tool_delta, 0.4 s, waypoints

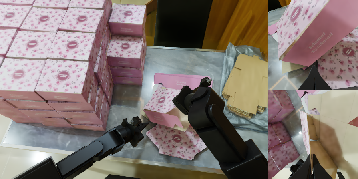R 117 642 278, -38 86 34, 69 51 -52, 2. L 3 757 237, 76 41 51, 56 0 -83, 0. Camera 834, -5 88 47, 100 6 0

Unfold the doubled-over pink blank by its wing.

R497481516487500499498 L500500500
